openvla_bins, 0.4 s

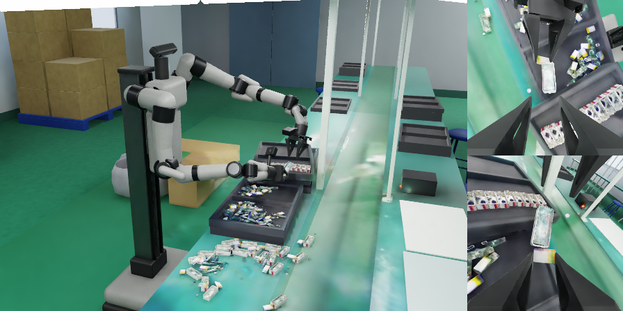R 212 85 1848, 66 14 74, 75 -8 -66, 31. L 258 -3 1881, -25 97 5, -76 -23 61, 39. Camera 875, 0 -94 -34

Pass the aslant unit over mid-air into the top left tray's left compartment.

128 127 129 128 128 128 58 129 128 129 128 128 128 110
